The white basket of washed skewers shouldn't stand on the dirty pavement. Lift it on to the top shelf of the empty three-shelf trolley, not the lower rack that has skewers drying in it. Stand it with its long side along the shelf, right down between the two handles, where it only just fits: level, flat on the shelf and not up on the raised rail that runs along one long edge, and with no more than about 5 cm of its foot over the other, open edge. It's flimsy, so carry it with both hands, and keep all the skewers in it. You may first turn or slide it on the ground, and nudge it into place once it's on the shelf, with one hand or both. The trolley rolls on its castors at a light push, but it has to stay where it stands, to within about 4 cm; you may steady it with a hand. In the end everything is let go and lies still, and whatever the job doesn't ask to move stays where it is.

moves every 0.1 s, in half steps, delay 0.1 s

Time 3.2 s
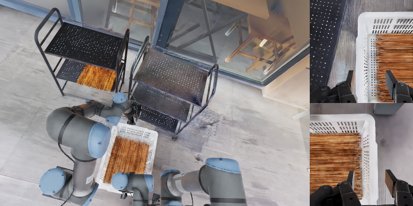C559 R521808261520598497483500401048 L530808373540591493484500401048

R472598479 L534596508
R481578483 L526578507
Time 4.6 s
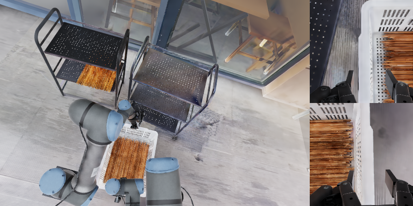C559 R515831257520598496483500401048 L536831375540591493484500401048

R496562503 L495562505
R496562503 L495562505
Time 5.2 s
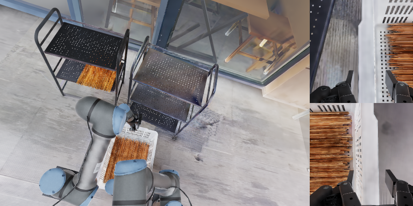C559 R515846258520598496483500401048 L535846375540591493484500401048

R500524502 L500524502
R500518502 L500520502
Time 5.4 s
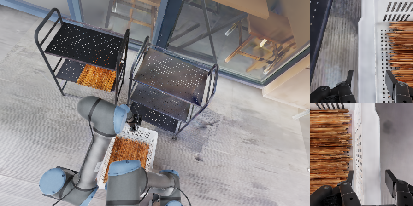C559 R515849258520598496483500401048 L535848375540591493484500401048

R500510502 L500510500
R498506502 L500504502
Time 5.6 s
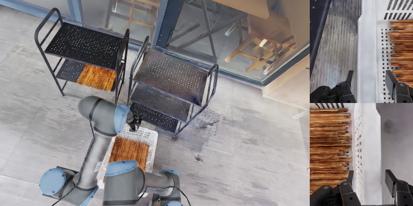C559 R515849258520598496483500401048 L535849375540591493484500401048

hold
hold
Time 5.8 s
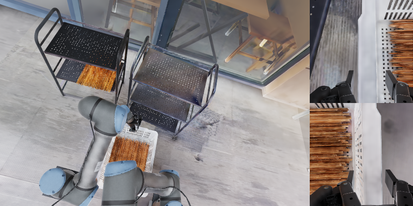C559 R515850258520598496483500401048 L535849375540591493484500401048

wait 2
R500500500500500500460 L500500500500502500460
R500498500500500500460 L500500500500502500460
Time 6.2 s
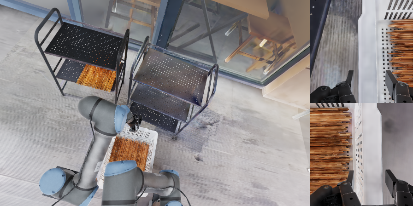C559 R515850258520598496483500401047 L535849375540591493483500401048

R500498500500500500460 L500500500500500500460
R500498500500500500469 L500500500500500500468
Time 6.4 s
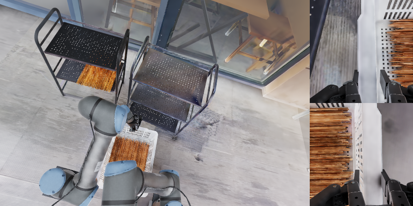C559 R515849258520598496483500401022 L535849376540591493483500401022

R500500500500500500478 L500500500500500500478
R498500500500500500478 L500500500500500500478
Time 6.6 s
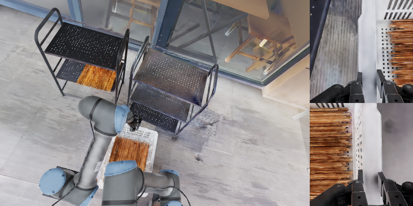C559 R515849258520598496483500401022 L535849376540591493483500401022

R500500500500500500478 L500500500500500500478
hold
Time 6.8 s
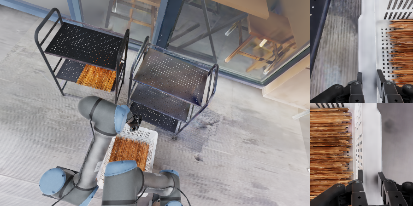C559 R515849258520598496483500401022 L535849376540591493483500401022

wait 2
R500490500 L498492500
R500482500 L498484500
R508468501500496500490 L489468504500496500490
